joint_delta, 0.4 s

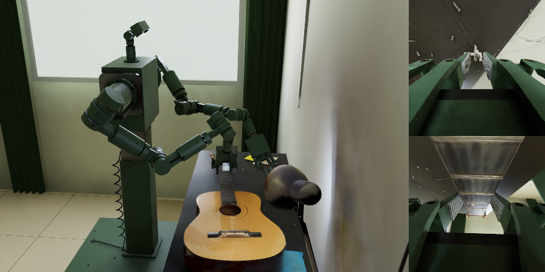R joints 137 -110 76 68 36 -103 -61, 431 -50 85, -9 64 -77, -99 -14 0, 51. L joints -129 -120 111 -46 -3 55 -134, 660 -8 43, 42 -48 -77, 90 29 32, 25. Camera 522 -1773 891, -10 93 -34, 99 11 0

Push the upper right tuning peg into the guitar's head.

R500500500500500500500493 L473502509564482458495499
